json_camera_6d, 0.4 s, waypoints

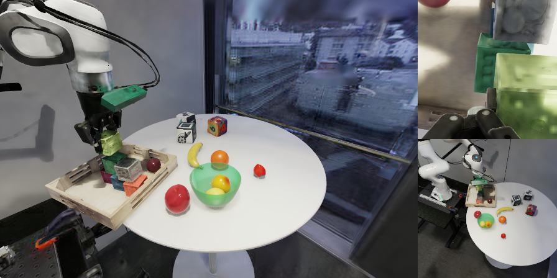R -307 16 526, -13 85 52, -25 48 -84, 53. Camera 429, -1 -88 -48
{"arm": {"position": [-0.307, 0.016, 0.526], "rotation": [0.960, 0.235, -0.153, -0.251, 0.476, -0.843], "gripper": 0.053}}

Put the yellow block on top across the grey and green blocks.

{"arm": {"position": [-0.287, 0.047, 0.547], "rotation": [0.958, 0.234, -0.166, -0.261, 0.471, -0.843], "gripper": 0.014}}
